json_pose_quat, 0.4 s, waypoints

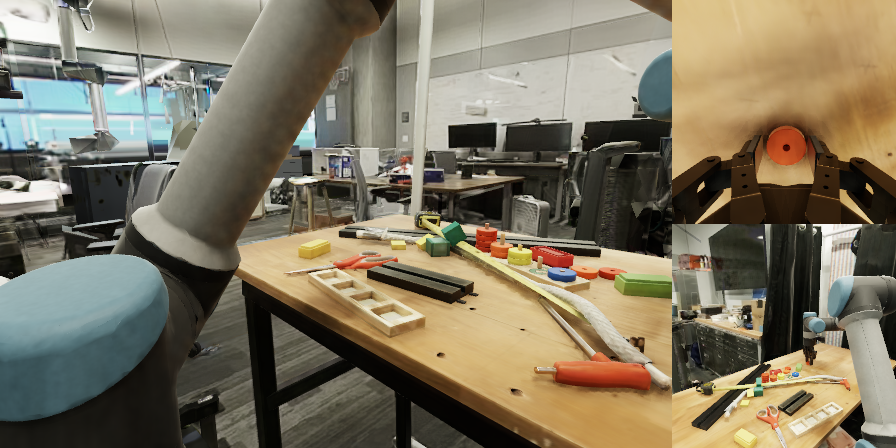R 644 -284 22, -1 0 -100, -94 34 1, 41. Camera -15 -306 218, 62 76 -21, 77 -64 -2
{"arm": {"position": [0.644, -0.284, 0.022], "rotation": [0.003, 0.572, -0.820, -0.002], "gripper": 0.041}}

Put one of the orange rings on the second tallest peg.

{"arm": {"position": [0.643, -0.283, 0.019], "rotation": [0.003, 0.572, -0.820, -0.003], "gripper": 0.002}}
